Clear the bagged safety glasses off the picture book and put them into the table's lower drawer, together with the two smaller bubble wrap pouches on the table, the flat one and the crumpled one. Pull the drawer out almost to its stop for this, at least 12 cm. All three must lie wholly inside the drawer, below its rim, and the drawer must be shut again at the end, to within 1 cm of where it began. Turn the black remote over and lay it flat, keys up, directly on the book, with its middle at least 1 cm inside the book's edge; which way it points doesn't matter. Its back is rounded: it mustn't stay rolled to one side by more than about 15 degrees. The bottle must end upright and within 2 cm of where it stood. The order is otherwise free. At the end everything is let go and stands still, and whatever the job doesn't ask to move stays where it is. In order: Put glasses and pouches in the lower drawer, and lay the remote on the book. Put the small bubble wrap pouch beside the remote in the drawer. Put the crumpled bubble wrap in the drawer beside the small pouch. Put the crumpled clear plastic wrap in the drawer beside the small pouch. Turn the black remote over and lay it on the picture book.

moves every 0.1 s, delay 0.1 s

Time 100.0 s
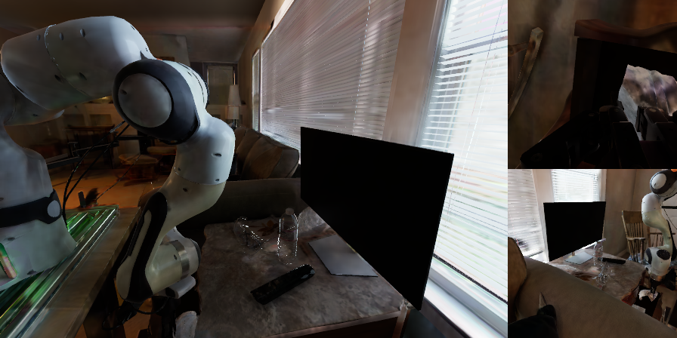C515 R443664355511597476468526591014e463494344

R497531502505505498490
R496523502504504498490
R495521503504503499490
R494518504504503499490
R495517504504503499490
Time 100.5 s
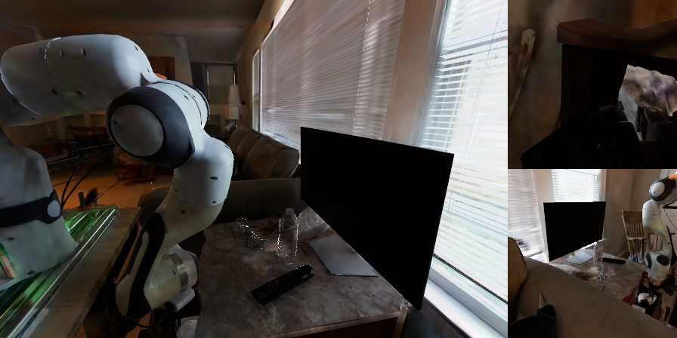C515 R443671354512597477472525592014e463502341

R495516503504503499490
R495516503503502499490
R495515502503502499490
R494515503503502499490
R494512503504502499490
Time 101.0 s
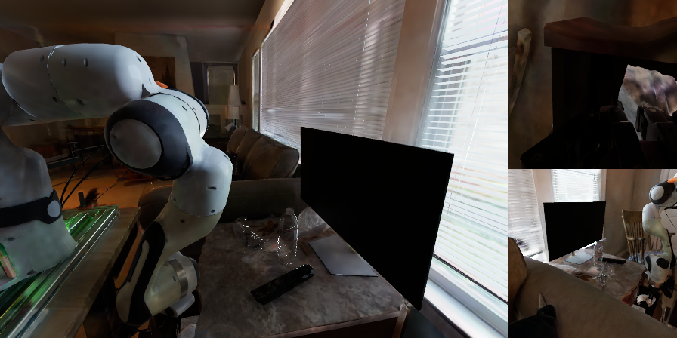C515 R444675354513597477473525593014e462506340

R494509503504502499490
R494506503503502500490
R494505502503502500534
R494504503503502500534
R494503503503502500533
